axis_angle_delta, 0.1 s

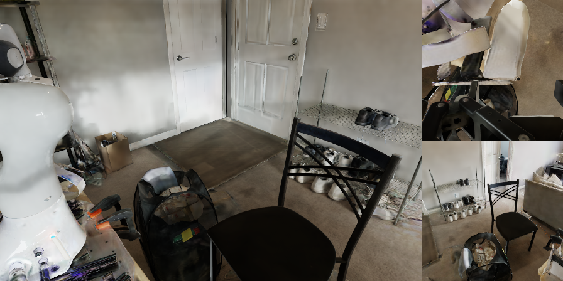R 65 331 226, 0 0 -100, -32 95 0, 88. Camera 8 -570 567, 59 67 -44, 74 -67 -3

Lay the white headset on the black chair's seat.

position: 0.1 -0.4 -6.8; rotation: 0.03 -0.03 -1.00 2.6; gripper: 8.8
